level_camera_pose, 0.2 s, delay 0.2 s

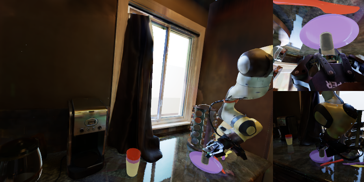R 498 432 682, -68 72 14, -20 0 -98, 45. Camera 501, 1 8 100, 100 -9 0
R624608420432572514480500402045

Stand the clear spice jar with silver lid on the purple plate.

R625608420432572513480500402074
